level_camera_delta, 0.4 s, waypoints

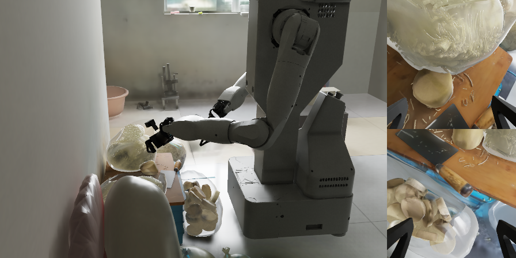R 15 799 2009, -62 67 -41, -56 -1 83, 89. L -186 770 1868, -41 70 59, 67 -20 71, 89. Camera 921, 0 34 94, 100 0 0

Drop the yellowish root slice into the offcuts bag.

R500500500500500500501 L488549486510485493501
